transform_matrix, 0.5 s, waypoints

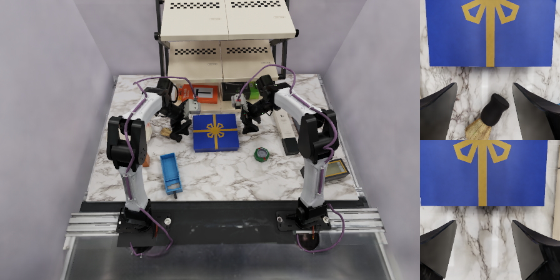R 399 -99 80, -3 69 -73, 100 5 0, 70. L 393 147 84, 4 -67 -74, -100 -4 -2, 71. Camera -179 54 929, 51 -1 -86, -1 -100 0
right matrix: -0.034 0.999 -0.032 0.399 0.724 0.046 0.688 -0.099 0.688 0.000 -0.725 0.080; gripper: 0.070
left matrix: 0.022 -0.999 0.042 0.393 -0.739 -0.045 -0.672 0.147 0.673 -0.016 -0.739 0.084; gripper: 0.071

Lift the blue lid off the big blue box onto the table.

right matrix: -0.029 0.999 -0.021 0.396 0.735 0.036 0.677 -0.094 0.678 0.004 -0.735 0.052
left matrix: 0.037 -0.999 0.026 0.388 -0.737 -0.045 -0.675 0.139 0.675 0.005 -0.738 0.052; gripper: 0.070
